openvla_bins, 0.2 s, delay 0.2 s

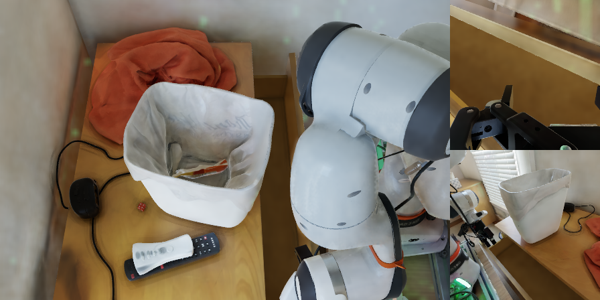R 184 277 1066, -6 -13 99, 27 95 14, 89. Camera 1022, 0 -51 -86

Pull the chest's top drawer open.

128 128 128 128 128 127 255
